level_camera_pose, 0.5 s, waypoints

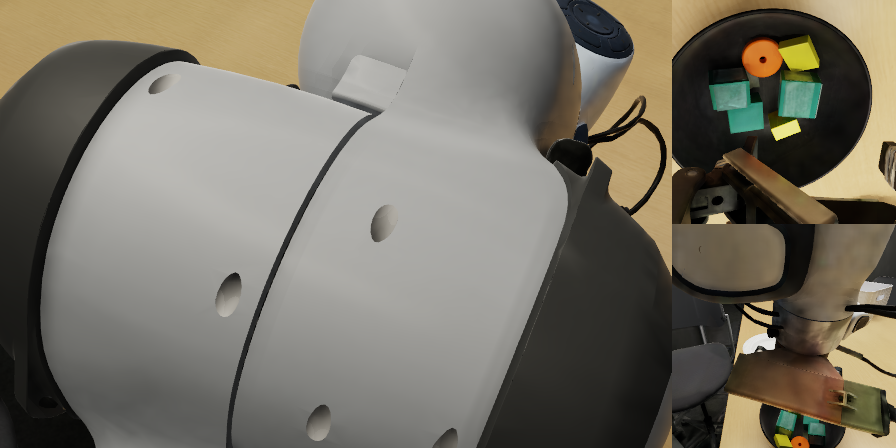R 79 753 564, -28 96 8, -80 -18 -57, 88. Camera 856, 0 77 64, 100 0 0
R520688391472596508420482443088

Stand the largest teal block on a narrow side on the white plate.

R524688388472595515421486440088
